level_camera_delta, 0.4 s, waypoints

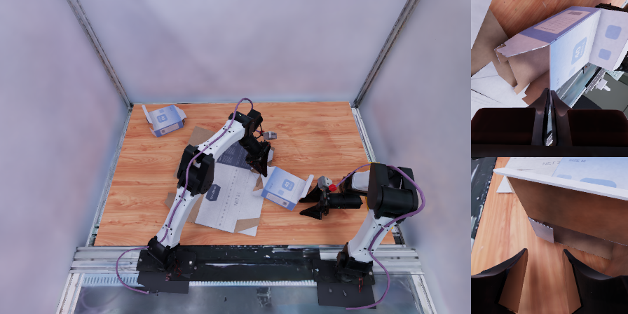R 239 925 355, -98 19 8, 12 17 98, 49. L 97 863 470, 61 70 -37, 61 -71 -35, 2. Camera 953, -2 85 53, 100 2 0

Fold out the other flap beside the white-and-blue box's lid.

R500501497498500500499 L500500500500500500498
